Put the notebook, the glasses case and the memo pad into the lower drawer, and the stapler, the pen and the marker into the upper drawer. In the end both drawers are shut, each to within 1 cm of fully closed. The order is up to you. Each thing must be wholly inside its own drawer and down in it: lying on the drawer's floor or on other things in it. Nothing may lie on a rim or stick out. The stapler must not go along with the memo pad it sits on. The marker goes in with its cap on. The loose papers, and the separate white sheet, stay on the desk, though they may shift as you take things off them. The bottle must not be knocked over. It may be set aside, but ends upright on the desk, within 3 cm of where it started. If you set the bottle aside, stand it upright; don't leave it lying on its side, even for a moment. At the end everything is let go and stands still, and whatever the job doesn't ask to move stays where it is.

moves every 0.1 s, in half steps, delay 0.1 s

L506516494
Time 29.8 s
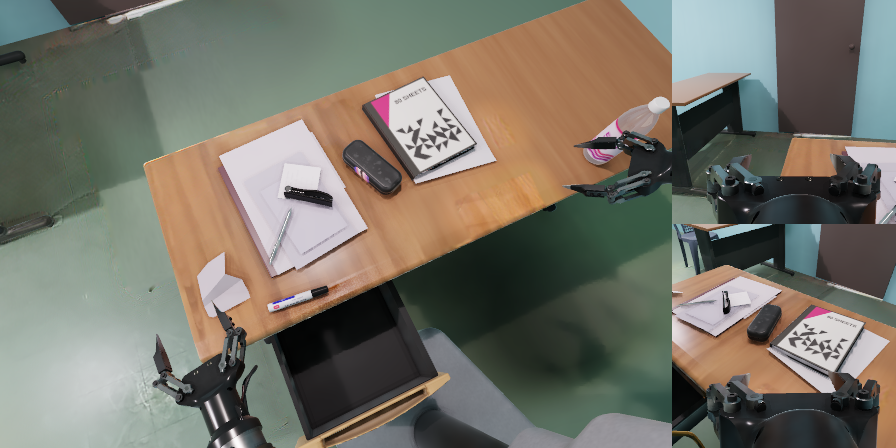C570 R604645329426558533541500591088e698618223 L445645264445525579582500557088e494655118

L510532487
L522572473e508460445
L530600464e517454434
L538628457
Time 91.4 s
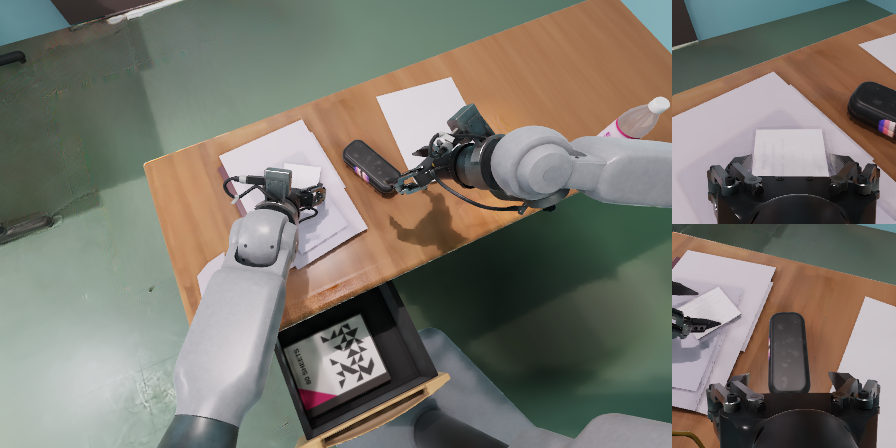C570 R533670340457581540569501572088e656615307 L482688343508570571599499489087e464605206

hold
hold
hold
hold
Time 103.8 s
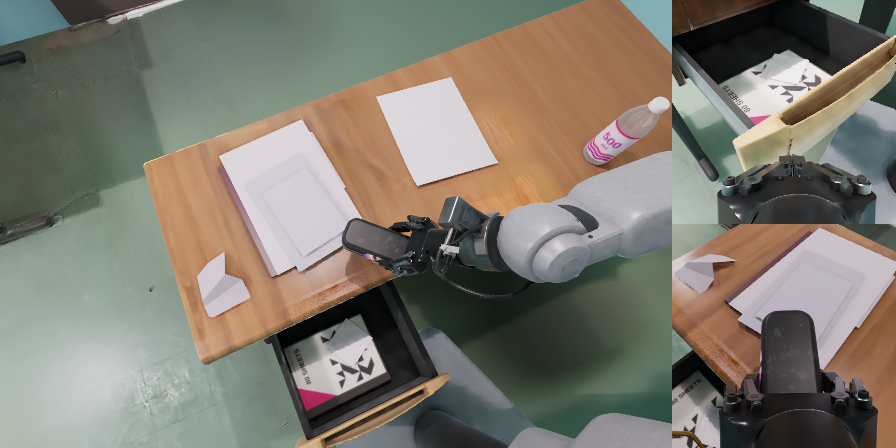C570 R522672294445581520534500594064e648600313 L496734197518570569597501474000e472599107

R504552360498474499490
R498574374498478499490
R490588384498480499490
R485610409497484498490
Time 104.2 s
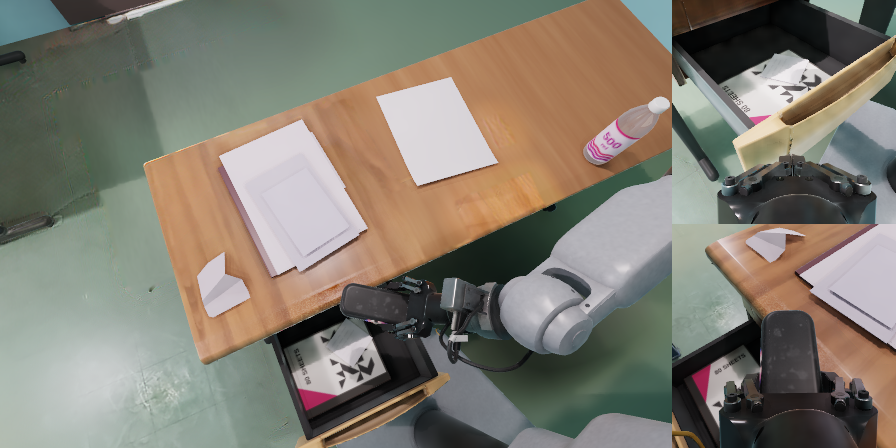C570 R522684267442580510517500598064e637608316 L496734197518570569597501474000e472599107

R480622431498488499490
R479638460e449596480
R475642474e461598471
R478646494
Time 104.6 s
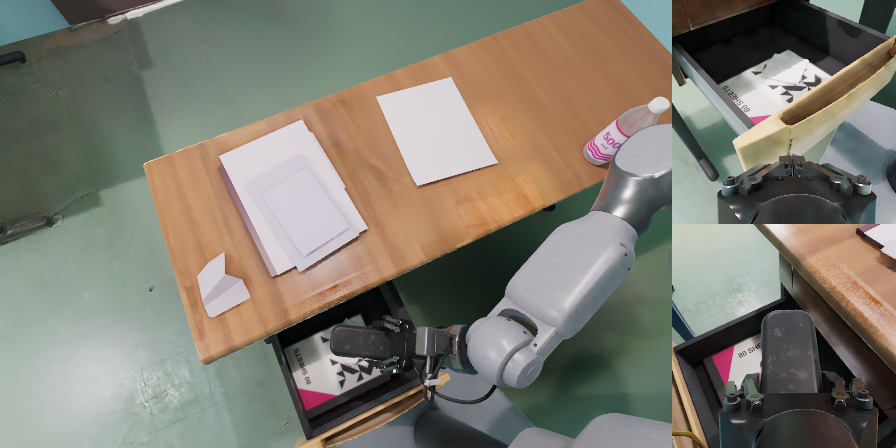C570 R517708254441580505510501600064e623625314 L496734197518570569597501474000e472599107

R478646506
R489632512e489566466
R492616514e499564465
R497584510
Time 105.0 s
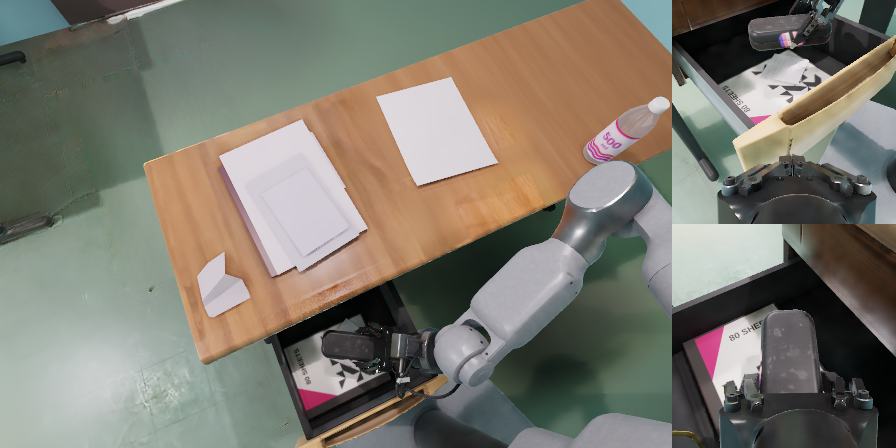C570 R512738253441581505510501600064e618640308 L496734197518570569597501474000e472599107

R497558510
R499538506
R501530503
R500524500
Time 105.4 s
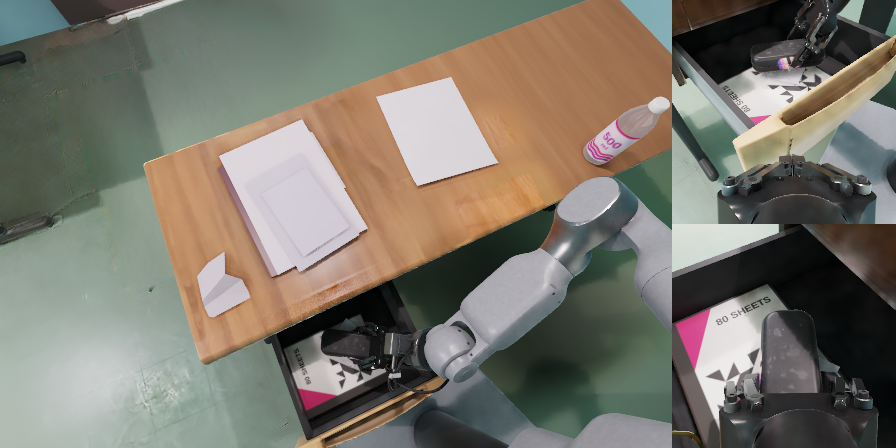C570 R512746254442581506511501599064e617644305 L496734197518570569597501474000e472599107

R499524502
R502516501500500500526e505512491
R502506501500500500526e508508493
R499500502500500500522
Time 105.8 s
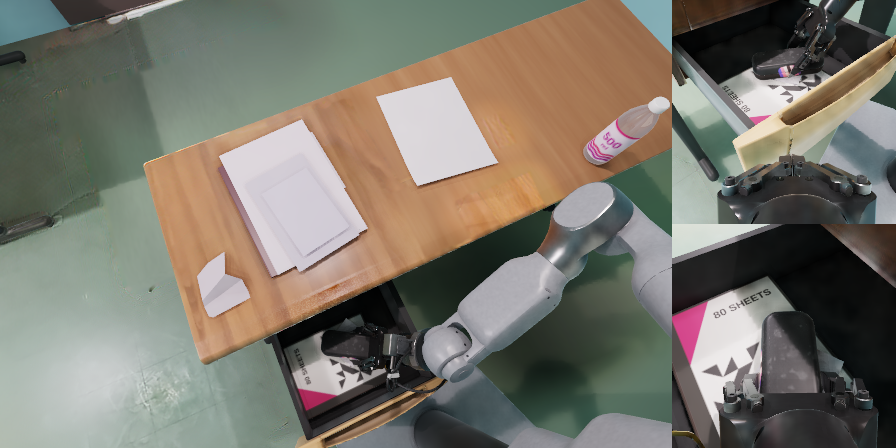C570 R512750254441581505511501599073e617646304 L496734197518570569597501474000e472599107

R501500503501500498507
hold
hold
hold
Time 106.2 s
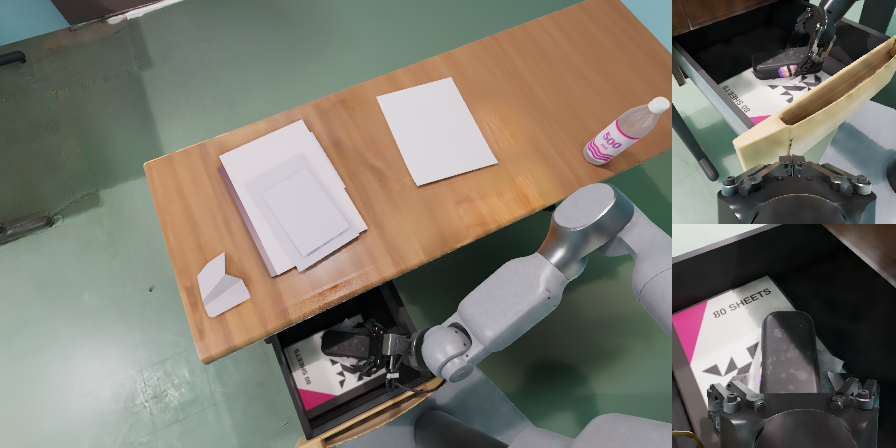C570 R512750254442581506511501599088e618646304 L496734197518570569597501474000e472599107

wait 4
R502480501
R505458503
R513416510
R522388510
R526368510e571456517 L493500512
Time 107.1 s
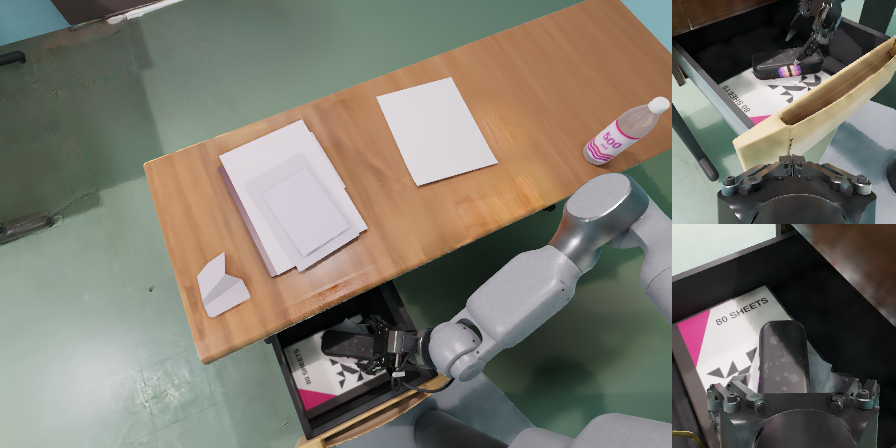C570 R515736257443582506511500599088e624640307 L496734197518570569597501474000e471599108

R530362508e576454511 L488500525
R534366505 L484498539
R533370507 L481498545
R522402506 L472498560
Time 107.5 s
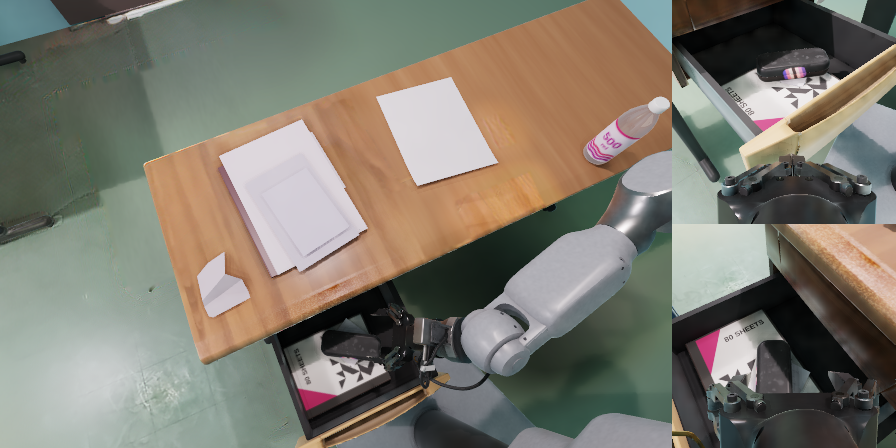C570 R522713259443582506511501599088e635631309 L494734201518571568597500474000e470600110

R513434505 L464496579
R508470502 L451490610
R501488503 L443488624
Re490480510 L443488629
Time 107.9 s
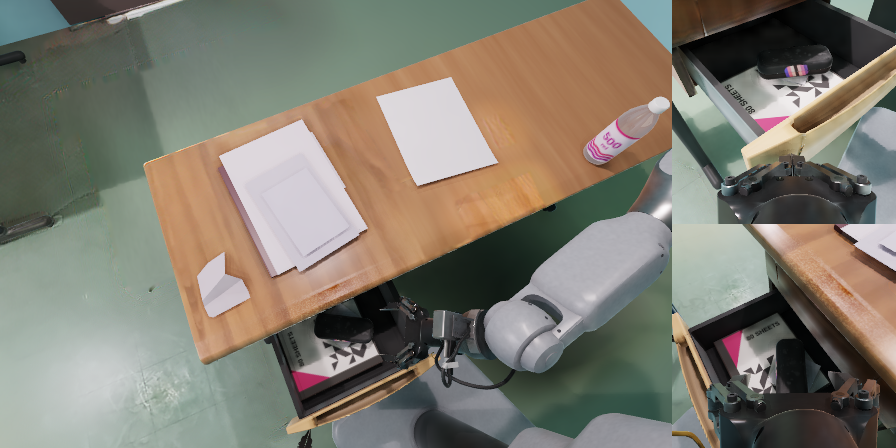C570 R524701260442581506511501599088e640624311 L488736215519572567597499474000e465604117

Re486476513 L444488627
L445488625e477536561
L445488625e481538561
L449488614
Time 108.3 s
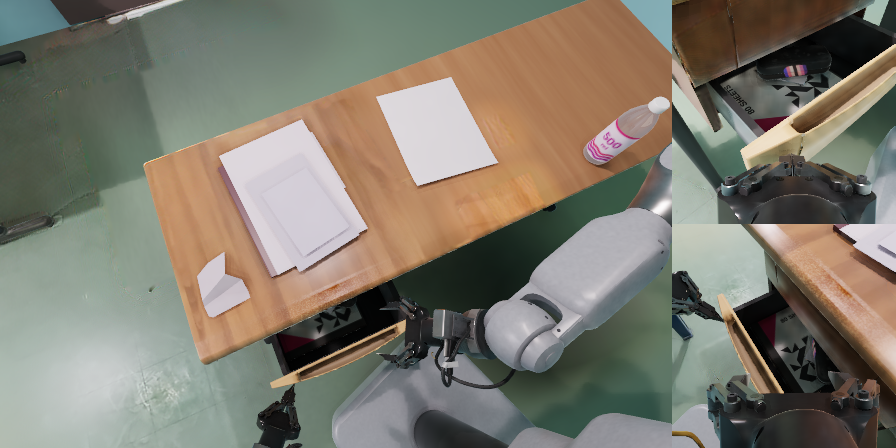C570 R524701260442581506511501599088e639622312 L478736237519572567597499474000e460610130

L455488603
Re487478511 L464490579
Re484476512 L470490565
L479492545
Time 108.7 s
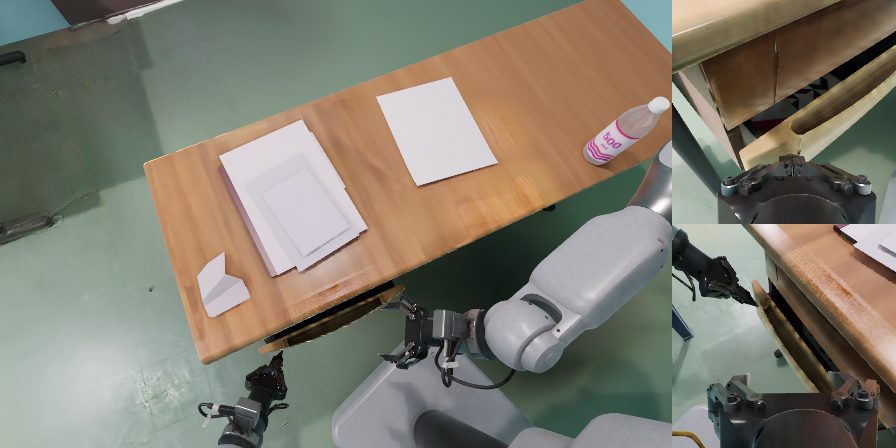C570 R524701260442581506511501599088e638621313 L471735254519571568597500474000e457615141

L482492536
L486492529
L486492529
Re489484507 L490492522
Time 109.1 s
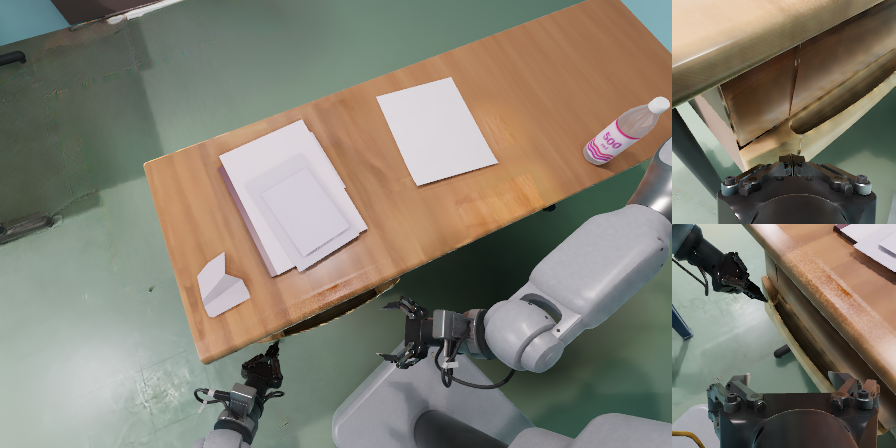C570 R524701260442581506510501599088e637620313 L469735259519571568597500474000e456616145

Re492484507 L494492515
L496490511
L496490511
L496492511
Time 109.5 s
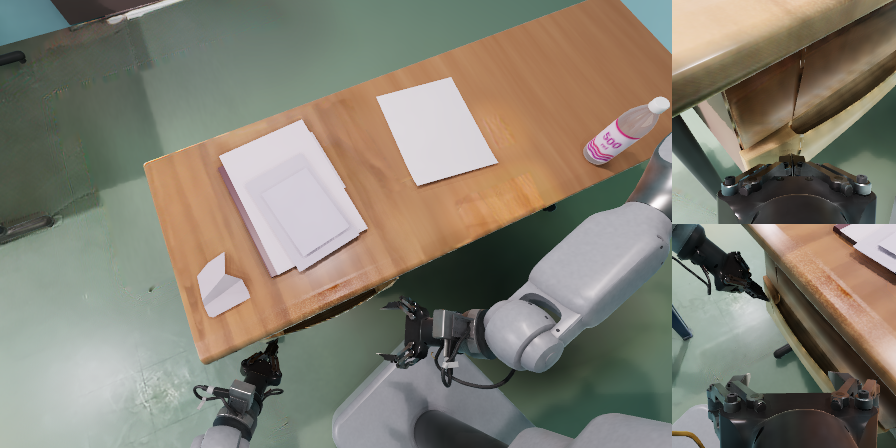C570 R524701260442581506510500599088e636618314 L468735260519571568596500474000e456617146

L496492511
L495492509
L495492509
L496492511
L496492511
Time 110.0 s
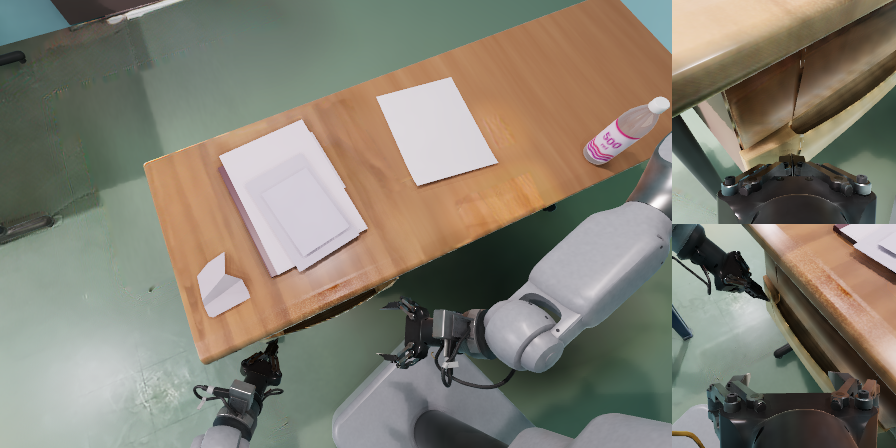C570 R524701260442581506511501599088e636618314 L468735260519571568596500474000e456616145

L504486493
L511480476
L526466443501502498540
L539460416498502499540
L535466426498502499540
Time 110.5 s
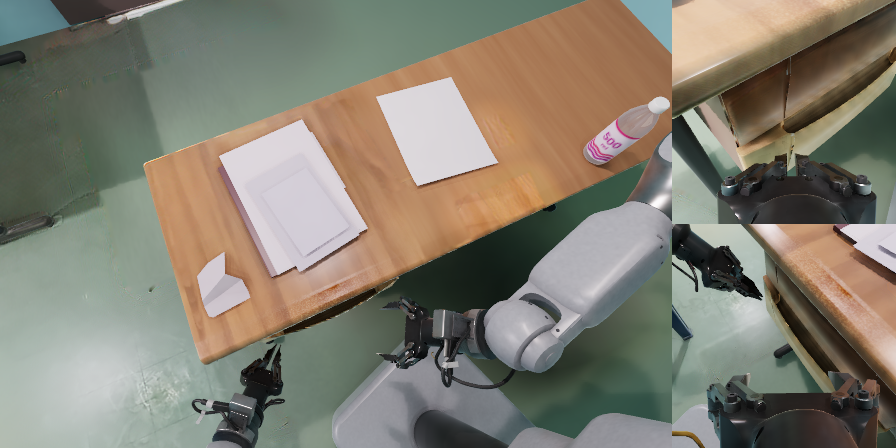C570 R524701260442581506511501599088e636618314 L470730254518570569597501474018e457613139

L534474448499502497540
L519486474498500499540
L510498487498500499534
L506502497500502500518
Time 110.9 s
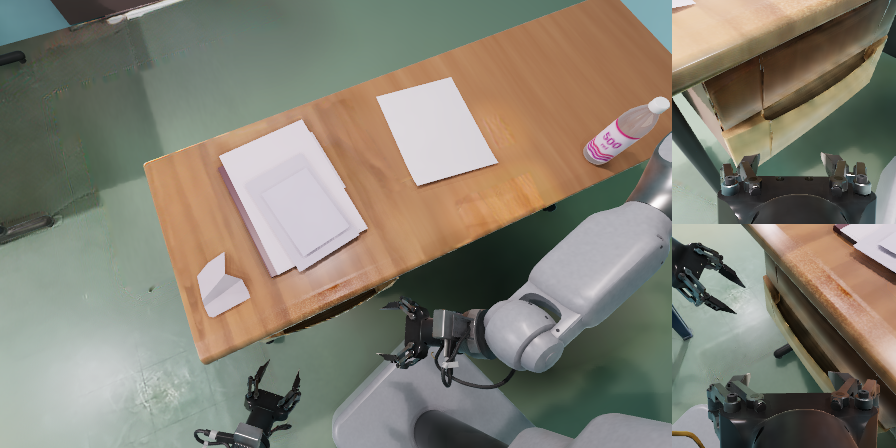C570 R524701260442581506511501599088e636618314 L474725245518570569597501474075e460608129

L505504496500502500507
L504504493
L504504493
L503504495
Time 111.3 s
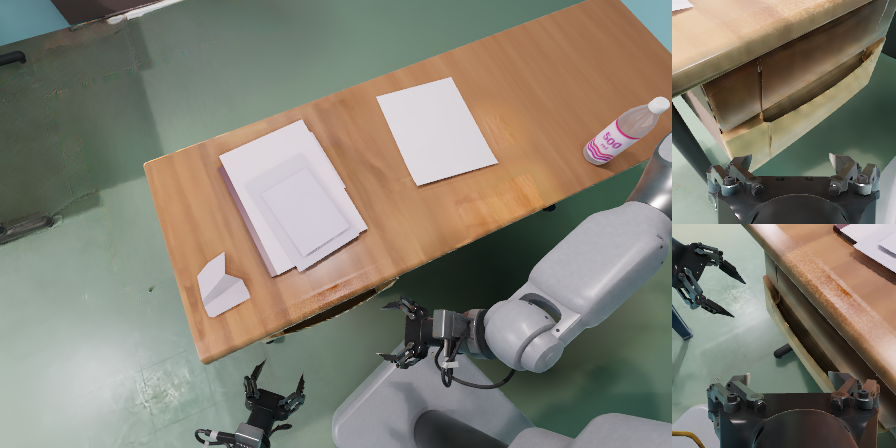C570 R524701260442581506511501599088e636618314 L475725245518570569596501474087e460608129

L502502497
hold
hold
hold
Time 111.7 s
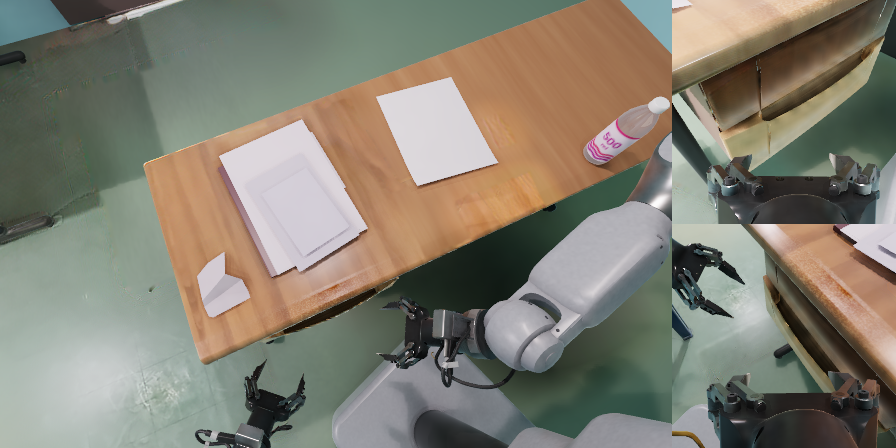C570 R524701260442581506511501599088e636618314 L475725245519570569596501473087e460608129

hold
hold
hold
hold
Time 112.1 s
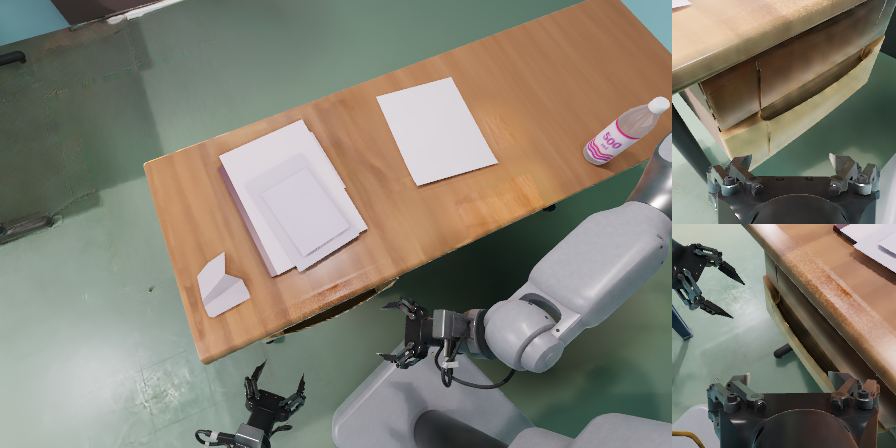C570 R524701260442581506511501599088e636618314 L475725245519570569596501473087e460608129

hold
hold
hold
hold
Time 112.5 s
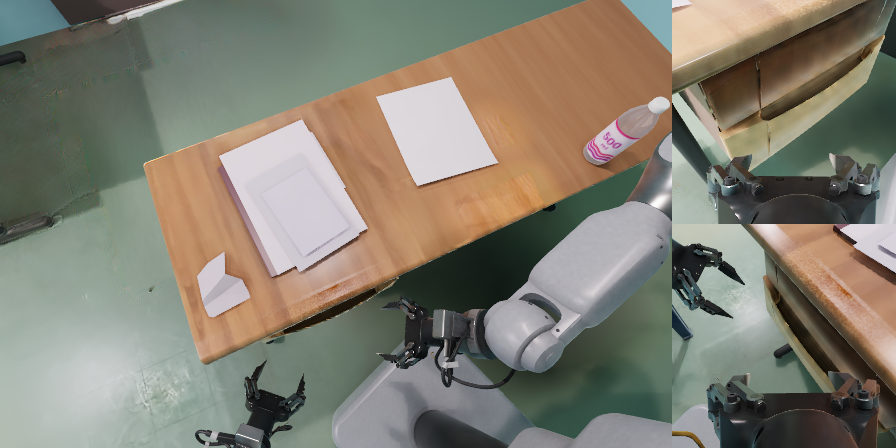C570 R524701260442581506511501599088e636618314 L475725245519570569596501473087e460608129

done
